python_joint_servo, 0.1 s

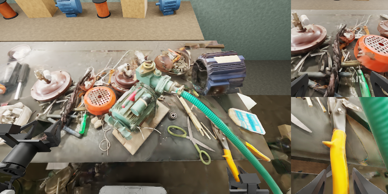R joints 42 -3 -25 117 11 -17 21, 308 -442 16, 80 -13 -58, 6 -95 31, 37. L joints -31 4 4 -126 5 26 0, 450 255 140, 94 1 -34, 1 -100 -1, 89. Camera 321 -110 556, 50 2 -87, 1 -100 -1
right.servo_j([0.735, -0.051, -0.444, 2.046, 0.198, -0.301, 0.368])
right.gripper.move(0.037)
left.servo_j([-0.535, 0.072, 0.061, -2.200, 0.084, 0.449, -0.005])
left.gripper.move(0.089)

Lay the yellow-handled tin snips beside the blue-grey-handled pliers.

right.servo_j([0.702, -0.070, -0.478, 2.013, 0.091, -0.297, 0.457])
right.gripper.move(0.038)
left.servo_j([-0.538, 0.073, 0.063, -2.197, 0.086, 0.443, -0.003])
